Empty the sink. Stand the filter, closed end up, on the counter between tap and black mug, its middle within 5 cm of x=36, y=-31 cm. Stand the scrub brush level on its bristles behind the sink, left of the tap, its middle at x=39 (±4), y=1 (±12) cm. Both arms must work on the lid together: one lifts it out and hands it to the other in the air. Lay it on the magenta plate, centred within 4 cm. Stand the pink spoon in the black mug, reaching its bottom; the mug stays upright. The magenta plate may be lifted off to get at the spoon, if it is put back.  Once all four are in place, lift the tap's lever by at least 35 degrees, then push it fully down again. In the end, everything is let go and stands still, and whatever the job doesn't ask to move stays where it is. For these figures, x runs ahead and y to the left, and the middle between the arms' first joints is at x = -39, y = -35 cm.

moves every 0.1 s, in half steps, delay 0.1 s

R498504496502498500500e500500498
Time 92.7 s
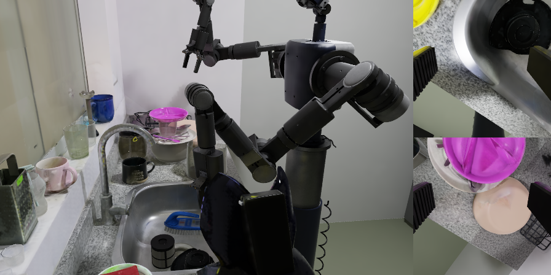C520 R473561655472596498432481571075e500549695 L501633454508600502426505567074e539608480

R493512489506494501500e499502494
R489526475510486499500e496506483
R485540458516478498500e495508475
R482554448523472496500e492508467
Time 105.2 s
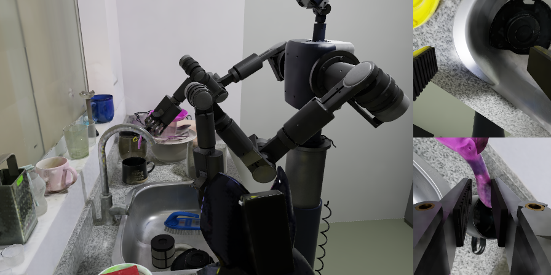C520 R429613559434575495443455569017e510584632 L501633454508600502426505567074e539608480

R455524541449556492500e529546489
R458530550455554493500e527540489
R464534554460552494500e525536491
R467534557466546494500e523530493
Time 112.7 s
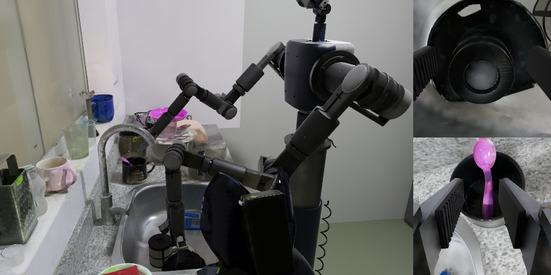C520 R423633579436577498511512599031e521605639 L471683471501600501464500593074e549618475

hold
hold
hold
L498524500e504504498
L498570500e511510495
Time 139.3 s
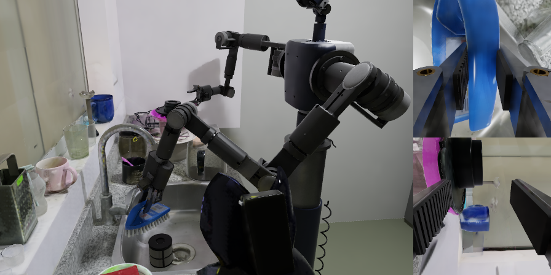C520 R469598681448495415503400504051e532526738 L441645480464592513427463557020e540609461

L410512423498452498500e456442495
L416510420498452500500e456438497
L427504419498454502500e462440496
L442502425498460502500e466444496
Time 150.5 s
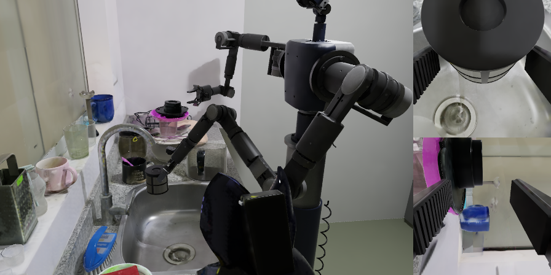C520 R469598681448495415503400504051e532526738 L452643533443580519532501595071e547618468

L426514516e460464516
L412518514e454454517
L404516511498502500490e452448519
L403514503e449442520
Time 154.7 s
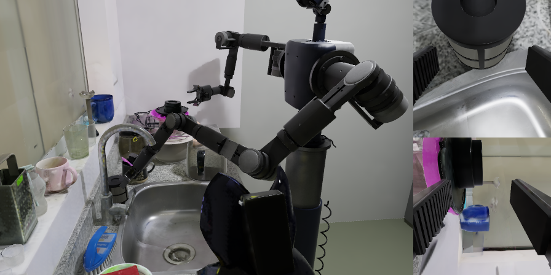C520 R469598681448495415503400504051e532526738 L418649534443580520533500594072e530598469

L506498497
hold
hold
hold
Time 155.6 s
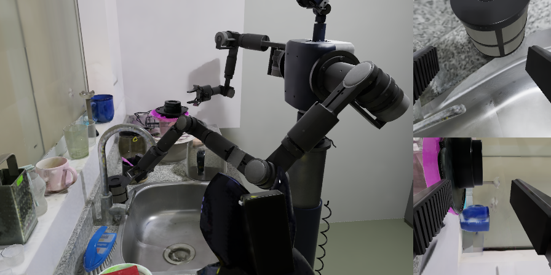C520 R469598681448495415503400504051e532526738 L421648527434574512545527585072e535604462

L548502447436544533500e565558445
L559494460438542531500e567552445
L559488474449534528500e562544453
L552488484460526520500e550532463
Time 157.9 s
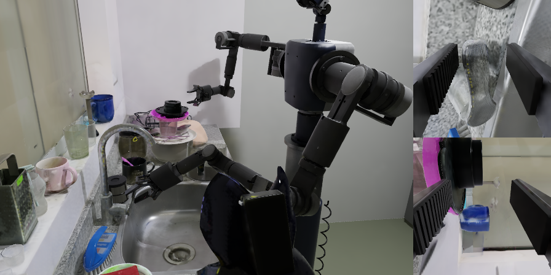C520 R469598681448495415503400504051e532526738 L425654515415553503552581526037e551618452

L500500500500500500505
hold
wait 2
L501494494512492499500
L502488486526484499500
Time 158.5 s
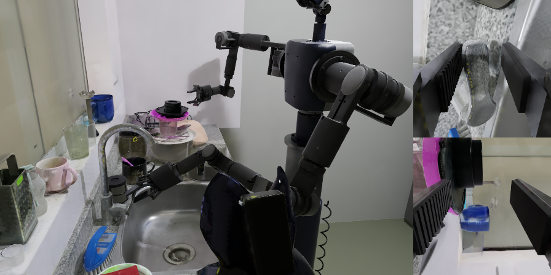C520 R469598681448495415503400504051e532526738 L425653515415553503552581529034e551619452

L502486484528482499500e537534532
L502488484528482499500e538536538
L505492489532480498500
L504490486530482497500
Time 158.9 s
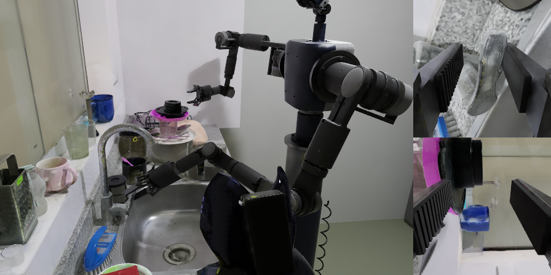C520 R469598681448495415503400504051e532526738 L425650512415553503547572552035e557624457

L504488486528482499500
L502488486528482499500
L504490486528482497500
L504486484530482499500
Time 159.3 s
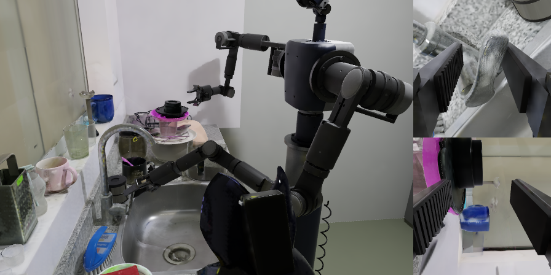C520 R469598681448495415503400504051e532526738 L425647509415553503539557572035e560627461

L502486486530482499500
L502488484528482497500
L502488486528482499500
L502486486530482499500
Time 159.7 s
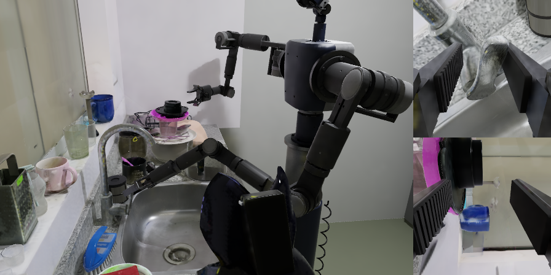C520 R469598681448495415503400504051e532526738 L425644506415553503528539588035e563629464

L503494492516490500500e500500496
Le496496485
hold
hold
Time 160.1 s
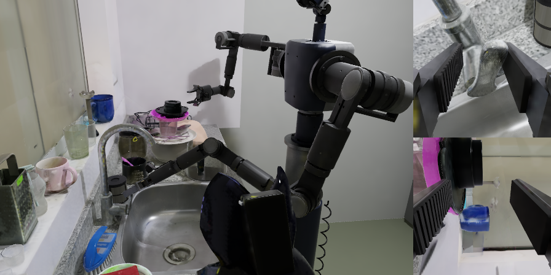C520 R469598681448495415503400504051e532526738 L426643504415553503522529593035e565630465

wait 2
L500500502498502500500e498500500
L499506506488508499500e500500504
L497512510476514501500e501502510
L496516516468520502500e502502514
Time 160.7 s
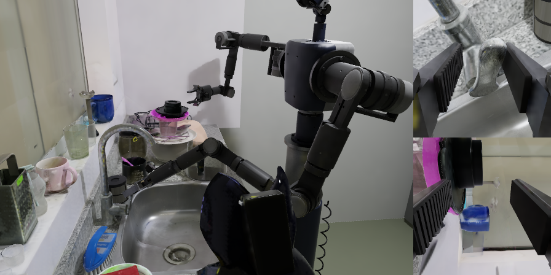C520 R469598681448495415503400504051e532526738 L426644504415553503525536590035e564630466

L498522522462524500500e502502518
L497522524456528501500e502502522
L497522528454530501500e504502523
L499524528454528501500e504502523
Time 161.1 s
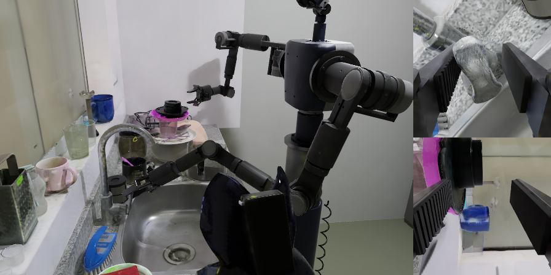C520 R469598681448495415503400504051e532526738 L424647508415553502540562567035e565630469

L499524528456528501500e504502523
L501522528460526502500e504502521
L501518524466522500500e504502517
L500516520474518499500e502500514
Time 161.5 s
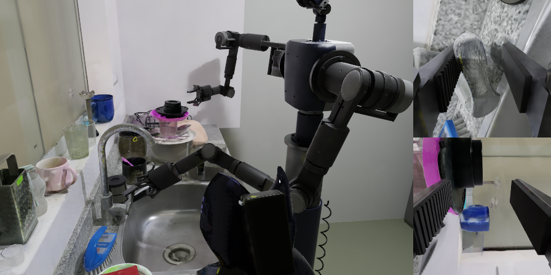C520 R469598681448495415503400504051e532526738 L424652513415553502550580534035e565630473

L499508512486510500500e501500508
L502502504e502502502
hold
hold
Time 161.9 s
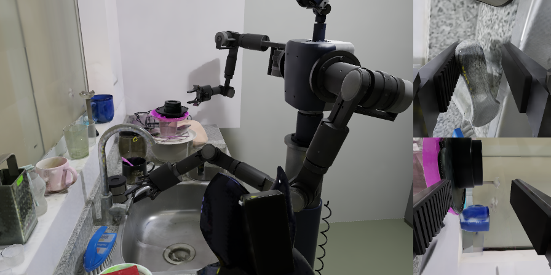C520 R469598681448495415503400504051e532526738 L424654515415553502552582523035e566630475

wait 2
L500504502498502500500
L500504502496504500500
L500504502494504501500e485494470
L500504502494502501500e484492466
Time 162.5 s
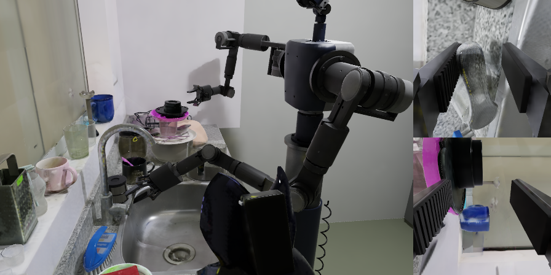C520 R469598681448495415503400504051e532526738 L425654516415553503552582521035e565630474

L498504498492504501500
L498504500494504499500
L500504500494504499500
L500502500494504501500
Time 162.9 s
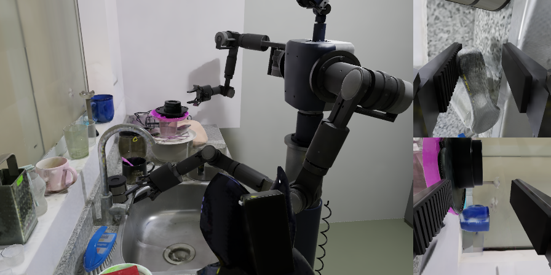C520 R469598681448495415503400504051e532526738 L424655517415553504552584516035e563629470

L500506500494504501500e487492476
L498506500494504499500e485490474
L500500500500500500500
L500500500500500500500
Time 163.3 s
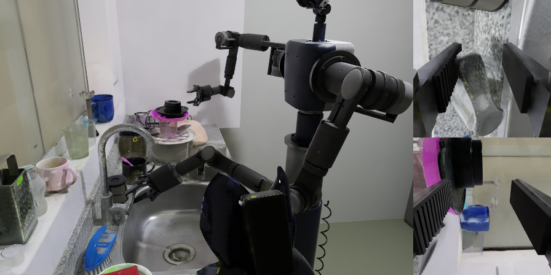C520 R469598681448495415503400504051e532526738 L424655517415552504552585512036e561628467

hold
hold
hold
L530474497504496498534
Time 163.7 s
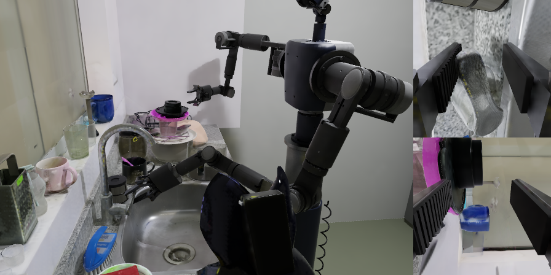C520 R469598681448495415503400504051e532526738 L424655517415552504552584512036e562628466

L561448495510494499534
L570438500512494501523
L573440496512494499506
L542464501508498501500e515508492
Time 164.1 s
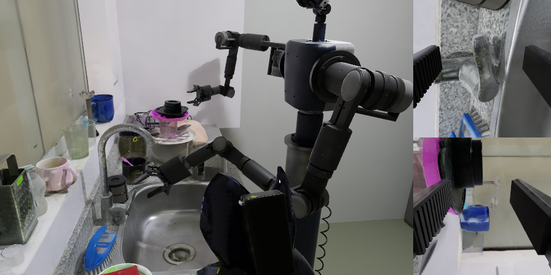C520 R469598681448495415503400504051e532526738 L436645516415553503552583519069e566631466

L510488503
hold
hold
hold
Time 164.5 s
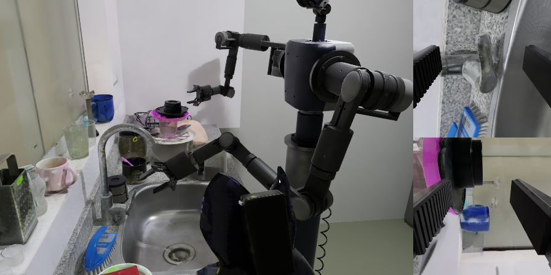C520 R469598681448495415503400504051e532526738 L439642516415553504552583521069e568632465

hold
hold
hold
hold
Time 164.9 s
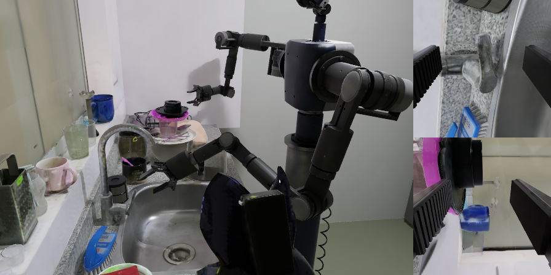C520 R469598681448495415503400504051e532526738 L439642516415553504552583521069e568632465

hold
hold
hold
hold
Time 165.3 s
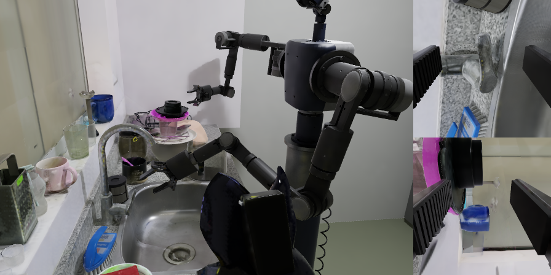C520 R469598681448495415503400504051e532526738 L439642516415553504552583521069e568632465

hold
hold
hold
hold
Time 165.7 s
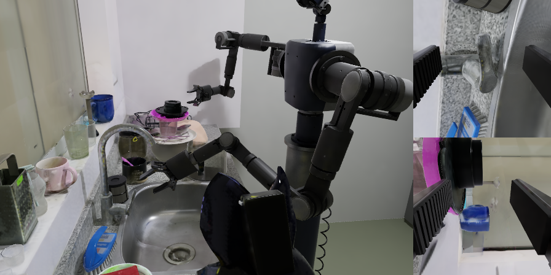C520 R469598681448495415503400504051e532526738 L439642516415553504552583521069e568632465

done
